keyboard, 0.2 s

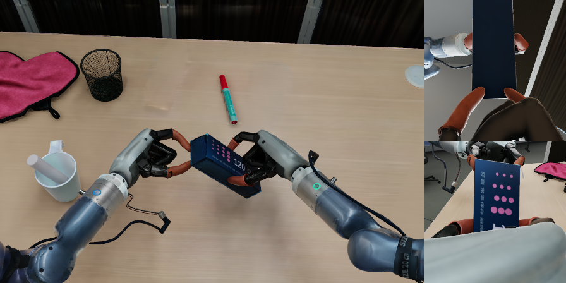R 55 731 408, -95 30 -9, -7 9 99, 52, tips -7 92 124, -17 135 144, -21 86 87, -36 86 75, -51 88 65. L -24 691 406, 98 -16 10, -8 10 99, 23, tips 24 92 113, 46 115 136, 40 78 83, 51 81 67, 66 79 55. Camera 861, 2 84 54, 100 -2 0

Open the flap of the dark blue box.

R> r1 x4 L> a3 r5 x3
